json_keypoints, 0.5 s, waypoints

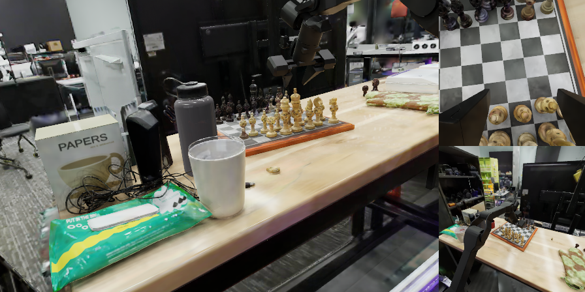R 557 -71 150, 52 -18 -83, -32 -95 0, 56. Camera -65 581 295, 81 -48 -35, -54 -84 -11
{"arm": {"points": [494.0, -50.0, 250.1, 569.0, -35.3, 150.1, 544.4, -107.4, 150.0]}}

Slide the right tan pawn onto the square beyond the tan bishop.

{"arm": {"points": [485.5, -54.9, 266.6, 565.7, -18.4, 169.5, 544.3, -122.1, 170.6]}}
